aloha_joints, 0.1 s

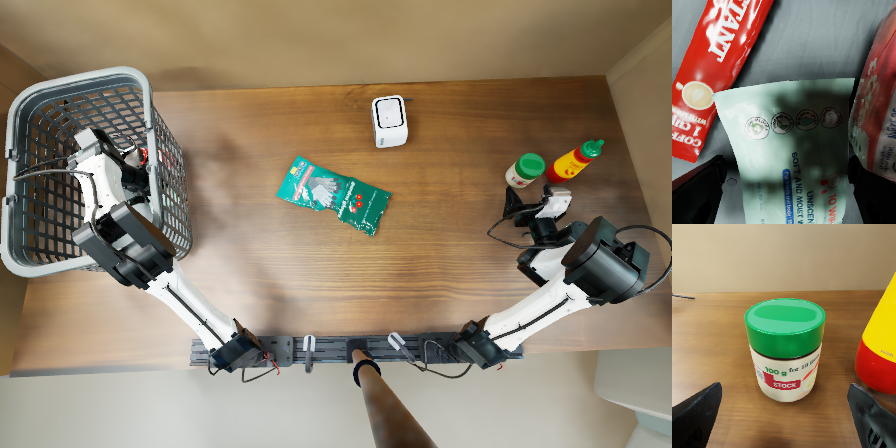R joints -46 128 38 74 -46 -10, 386 -471 46, 98 3 -19, 3 -100 -1, 98. L joints 35 136 115 -60 6 9, 416 524 42, 19 0 -98, 42 -90 8, 87. Camera 43 34 905, 29 1 -96, -2 -100 -2
[0.615, 2.380, 2.009, -1.052, 0.099, 0.158, 0.86, -0.802, 2.235, 0.655, 1.297, -0.806, -0.177, 0.96]

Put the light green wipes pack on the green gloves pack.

[0.615, 2.380, 2.009, -1.052, 0.098, 0.158, 0.81, -0.802, 2.235, 0.655, 1.297, -0.806, -0.177, 0.96]
